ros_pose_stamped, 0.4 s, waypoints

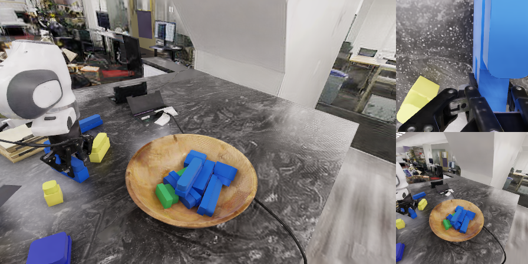R 506 221 30, 0 0 -100, 100 8 0, 32. Camera 294 -272 460, 76 39 -52, 50 -86 10
pose: {position: {x: 0.5059, y: 0.2208, z: 0.0303}, orientation: {x: 0.680, y: 0.733, z: -0.001, w: 0.001}}
gripper: {position: 0.0320}

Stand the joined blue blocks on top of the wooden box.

pose: {position: {x: 0.5066, y: 0.2252, z: 0.1050}, orientation: {x: 0.675, y: 0.738, z: -0.001, w: -0.003}}
gripper: {position: 0.0002}
